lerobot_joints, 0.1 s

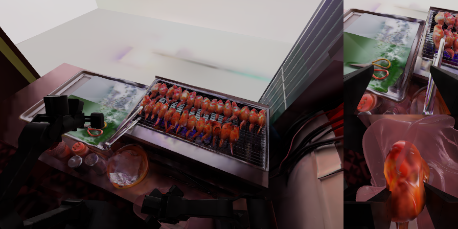R joints 84 101 52 -26 10 30, 66 -4 101, 20 23 -95, 79 -62 2, 32. L joints -1 70 73 -44 0 1, 351 333 384, 77 -1 -64, -2 -100 -1, 86. Camera -46 -51 914, 63 3 -78, 6 -100 0
{"right_j1.pos": 83.7, "right_j2.pos": 100.7, "right_j3.pos": 52.0, "right_j4.pos": -26.3, "right_j5.pos": 10.0, "right_j6.pos": 30.3, "right_grip.pos": 37, "left_j1.pos": -0.6, "left_j2.pos": 69.6, "left_j3.pos": 73.2, "left_j4.pos": -43.7, "left_j5.pos": -0.1, "left_j6.pos": 0.8, "left_grip.pos": 100}

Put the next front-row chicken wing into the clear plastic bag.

{"right_j1.pos": 83.8, "right_j2.pos": 103.4, "right_j3.pos": 47.1, "right_j4.pos": -18.8, "right_j5.pos": 10.1, "right_j6.pos": 30.7, "right_grip.pos": 29, "left_j1.pos": -0.6, "left_j2.pos": 69.6, "left_j3.pos": 73.2, "left_j4.pos": -43.7, "left_j5.pos": -0.1, "left_j6.pos": 0.8, "left_grip.pos": 100}
